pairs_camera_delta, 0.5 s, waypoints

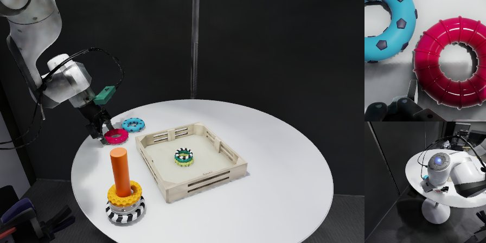R -291 64 973, 41 81 42, -6 48 -87, 88. Camera 533, 1 -88 -48

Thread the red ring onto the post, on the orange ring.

position x=+4 y=+1 z=-3 rotation rx=-0.1 ry=+0.1 rz=+0.0
